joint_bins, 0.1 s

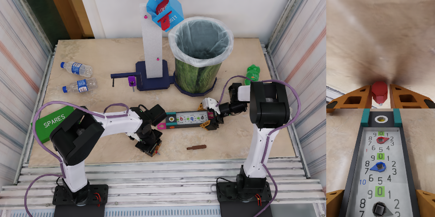R joints -2 121 63 -41 -59 -101, 314 -176 23, -5 85 -52, 100 5 -1, 68. L joints -49 107 59 -39 17 -106, 170 29 13, -18 -23 -96, 81 -58 -2, 14. Camera -168 -5 967, 49 0 -87, -2 -100 -1

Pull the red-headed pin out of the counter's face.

128 128 128 128 128 128 74 128 128 128 127 128 128 22
